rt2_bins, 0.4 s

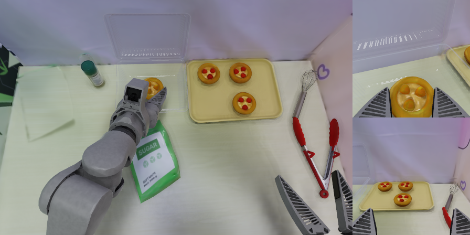R 356 -251 171, 93 2 -36, 2 -100 -2, 119. L 643 80 35, 75 -23 -63, -30 -96 0, 69. Camera 361 58 625, 30 -7 -95, -6 -100 6

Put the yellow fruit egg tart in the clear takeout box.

0 128 128 128 128 128 128 3 128 128 121 128 130 128 144
